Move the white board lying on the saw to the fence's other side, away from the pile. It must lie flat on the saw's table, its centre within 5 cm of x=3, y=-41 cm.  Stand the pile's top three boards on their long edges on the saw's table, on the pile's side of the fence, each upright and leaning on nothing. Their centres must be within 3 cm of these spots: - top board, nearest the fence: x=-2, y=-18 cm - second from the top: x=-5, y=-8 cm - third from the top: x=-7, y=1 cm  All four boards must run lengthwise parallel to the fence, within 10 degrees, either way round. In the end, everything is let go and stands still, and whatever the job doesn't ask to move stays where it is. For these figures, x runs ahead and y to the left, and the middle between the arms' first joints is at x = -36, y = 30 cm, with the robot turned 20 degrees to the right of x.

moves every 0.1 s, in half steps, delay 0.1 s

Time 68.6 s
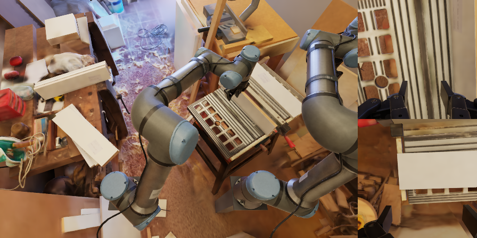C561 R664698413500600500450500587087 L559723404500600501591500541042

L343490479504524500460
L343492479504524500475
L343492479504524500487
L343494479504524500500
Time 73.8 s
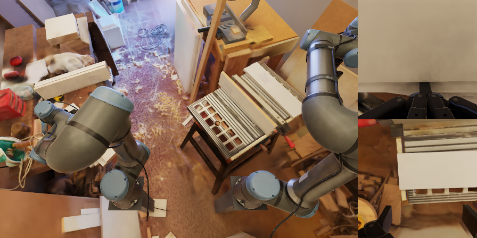C561 R664698413500600500450500587087 L357752358500600500577499436000

L505474507
L502466504504492504500
L505468507507484509500
L514466519512468517500
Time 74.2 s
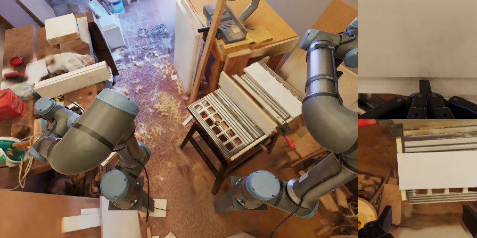C561 R664698413500600500450500587087 L358748360499600501578501438000

L522464526514458523500
L531466537515446532514
L533472539515440536508
L536478544512436539537
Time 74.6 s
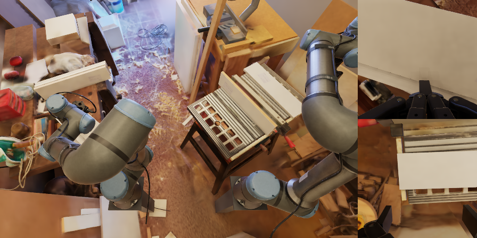C561 R664698413500600500450500587087 L362741366478597507592523468013

L536482542508436541525
L538486542502436542528
L538488542500436542514
L538486544496436542500
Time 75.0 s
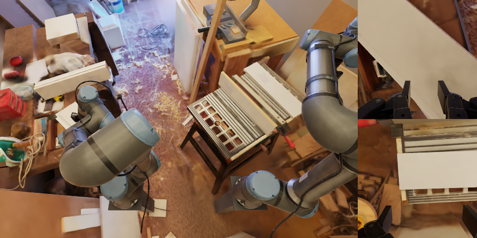C561 R664698413500600500450500587087 L369737374452587495587549507037

L538490542492436541500
L540492544486436539500
L540494544482436539500
L540498544481444532500
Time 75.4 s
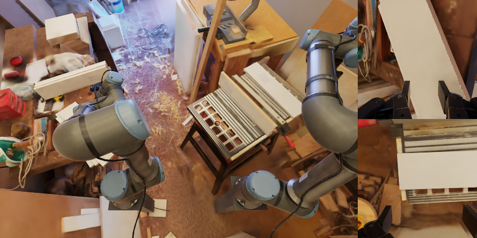C561 R664698413500600500450500587087 L376735381439572466563570534037

L538504540481450528500
L529508531486464519500
L522508522489474513500
L511506509493490505500
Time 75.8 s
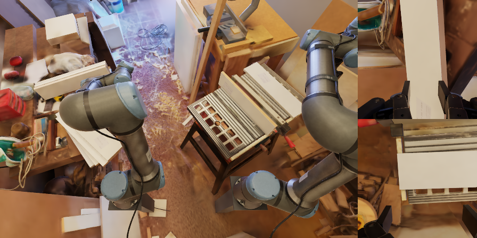C561 R664698413500600500450500587087 L382736388441558444542581540037

L506502505
hold
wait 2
L500506498496498504500
L500512500491498509500
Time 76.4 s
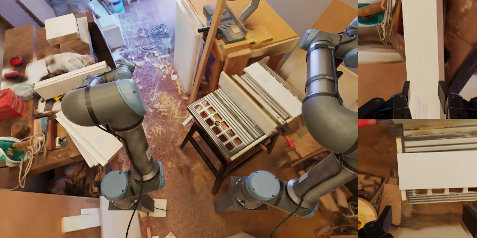C561 R664698413500600500450500587087 L383736388442557442541582540037

L502526502478494522500
L502536502467494529500
L500548500456490540500
L498552498452490544500
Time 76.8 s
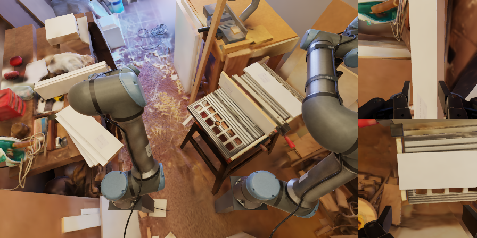C561 R664698413500600500450500587087 L383741388437538432527592527037

L496546496458492540500
L493538493465494531500
L489528487478496518500
L483524484487496511500
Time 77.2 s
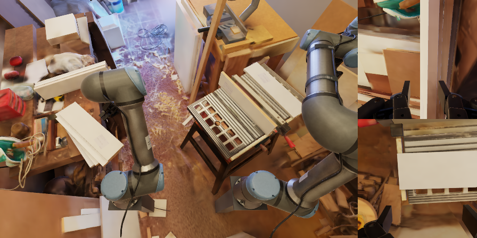C561 R664698413500600500450500587087 L382749387436502423502600502037

L475514470
L468510459
L468504459
L473500467
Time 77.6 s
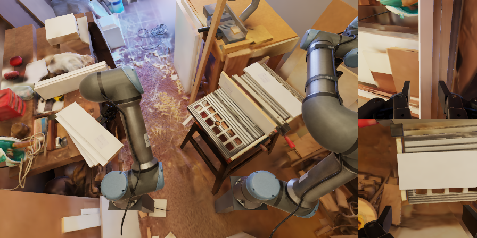C561 R664698413500600500450500587087 L377751382436500423500600500037

L484498480500500500462
L493498489500500500462
L498498498500500500464
L500500500500500500481
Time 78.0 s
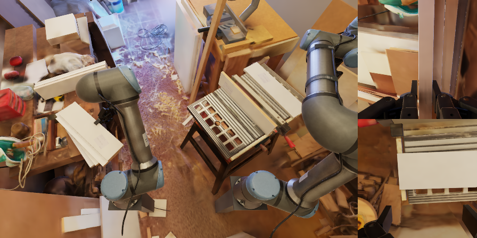C561 R664698413500600500450500587087 L375751378436500423500600500017

L500500500500500500483
L500500500500500500483
L504484500500500500483
L508470501
L524438504502500498490
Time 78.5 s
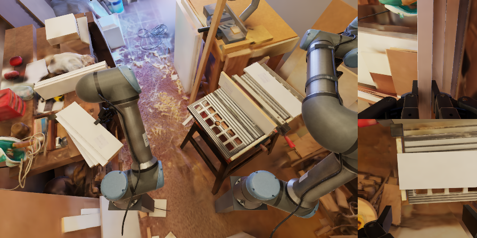C561 R664698413500600500450500587087 L375749379436500423500600500017

L536418505504500498490
L556418507509502493490
L568434508511504489490
L597452511520506482490
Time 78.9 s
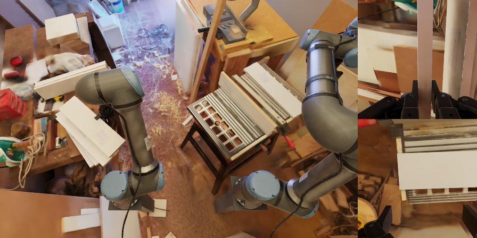C561 R664698413500600500450500587087 L384736380435506424504600504017

L621456511526506476490
L644468509533508471490
L648474506533508469490
L652484504533508469490
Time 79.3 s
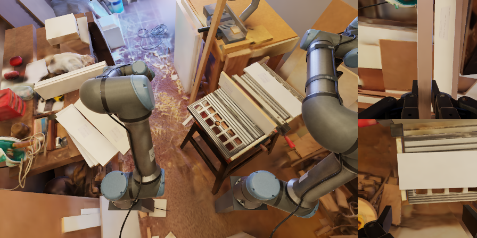C561 R664698413500600500450500587087 L405730382435527429519596520017

L652486502533508467490
L653492500533508467490
L653492496533510467490
L653496496531508467490
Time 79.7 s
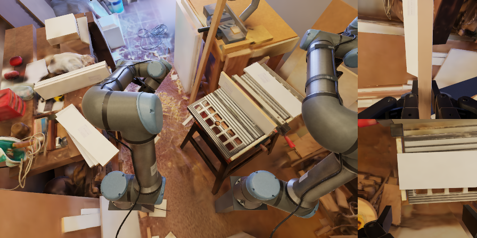C561 R664698413500600500450500587087 L433727382440555441539584538017

L655496494531510467490
L655498496531508465490
L655498494531508465490
L653498496529508465490
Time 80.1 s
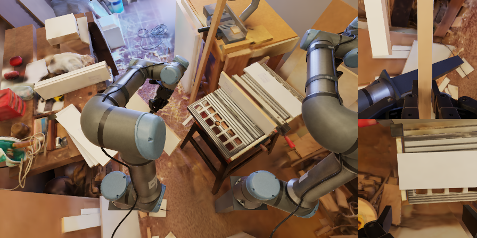C561 R664698413500600500450500587087 L465727381454580460560561552017

L655500494529510465490
L655500496529510465490
L657500497530508463490
L655500500528508462490
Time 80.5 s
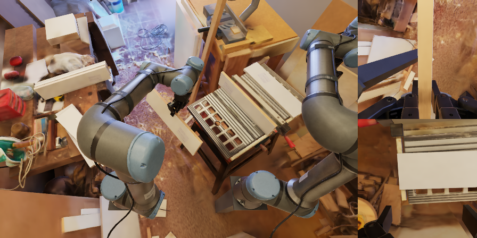C561 R664698413500600500450500587087 L490727381470592477573538557017

L657500501528508462490
L654500504525508464490
L654500506523508468490
L649502514514508477490
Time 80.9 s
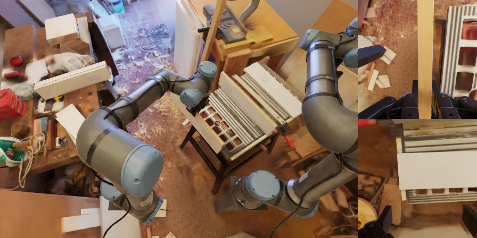C561 R664698413500600500450500587087 L518727381492600494582510557017

L647502520509506487490
L646500530505504494490
L647502536
L633502542
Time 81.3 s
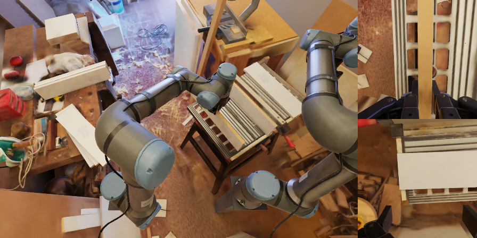C561 R664698413500600500450500587087 L549727386500600501584499554017

L616504545
L579502535
L556502525
L523502510
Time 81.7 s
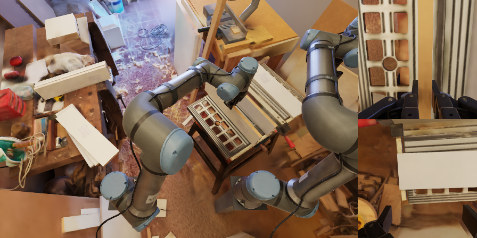C561 R664698413500600500450500587087 L565727393500600500584499554017

L512502505
hold
hold
L500516500
L500532500
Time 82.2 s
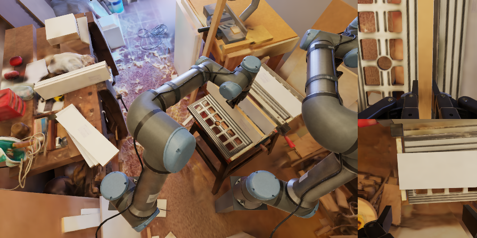C561 R664698413500600500450500587087 L567727394500600500584499554017

L500536500
L500532500
L500518500500500500527
L500510500498500500527
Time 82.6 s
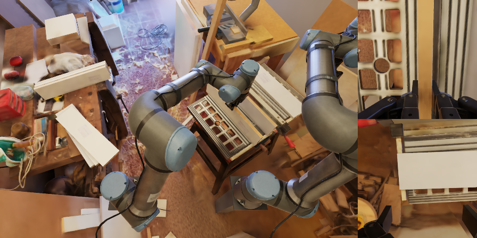C561 R664698413500600500450500587087 L567732394501600501584499554017

L498508500498500502527
L498504500498500500517
hold
hold
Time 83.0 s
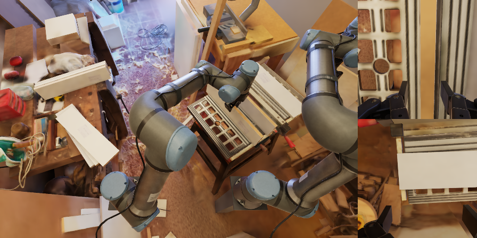C561 R664698413500600500450500587087 L567733394500600500584500554044

hold
hold
L500484500
L500468500
L492452499
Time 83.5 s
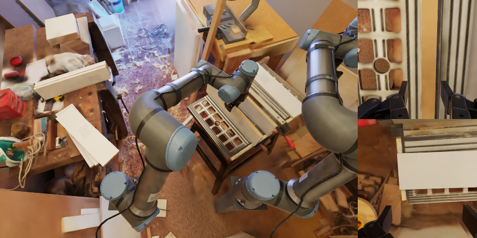C561 R664698413500600500450500587087 L567732394501600500584500554044

L484450499502502500500
L452462496502508500500
L425474491502514502500
L385486487502520502500
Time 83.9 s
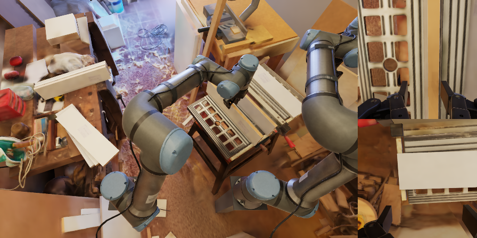C561 R664698413500600500450500587087 L559724393500600500586500550044

L365488485504524502500
L349492486504526500465
L348492488504526500465
L348496490504526500460
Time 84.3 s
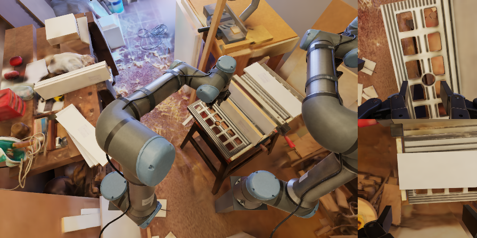C561 R664698413500600500450500587087 L537722390499600502593500538034

L348498488504526502475
L348500488504526502491
L346500488502526500500
L346502488504526500500
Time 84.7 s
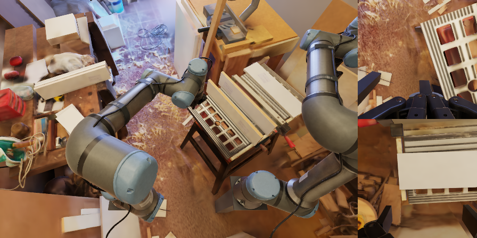C561 R664698413500600500450500587087 L508721388499600505598500522000

L349504486504526500500
L349504484504526500500
L349506484502526500500
L349506482504526500500
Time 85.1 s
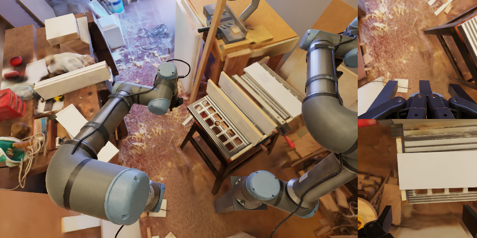C561 R664698413500600500450500587087 L477722385500600507600500503000

L349508482504526500500
L349510480504526498500
L349512480502526498500
L352514476502526500500
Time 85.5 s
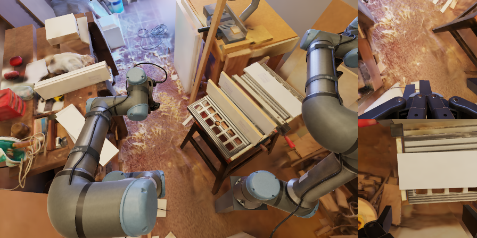C561 R664698413500600500450500587087 L449724382502600510599499486000

L352512474504526500500
L352514470504526498500
L350516470504526498500
L353518466502528498500
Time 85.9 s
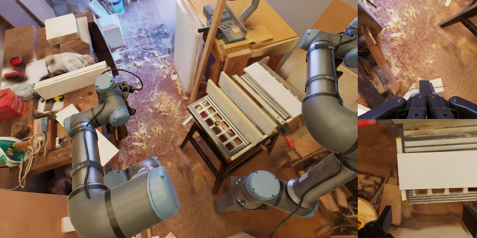C561 R664698413500600500450500587087 L424725378503599512596500472000

L353520464502528498500
L355520460502526498499
L357524459502526498500
L358524455502526498499
